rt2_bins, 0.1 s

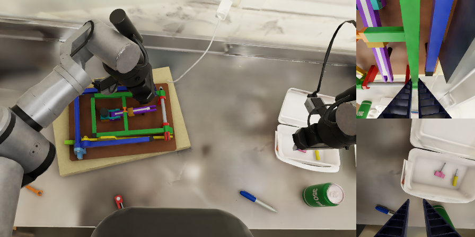R 336 -446 122, 6 1 -100, 9 -100 0, 27. L 491 -26 94, 5 -35 -94, 99 15 -1, 12. Camera 142 10 878, 32 -13 -94, 1 -99 14

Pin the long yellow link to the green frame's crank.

0 127 118 128 130 127 128 185 128 128 128 128 128 128 255
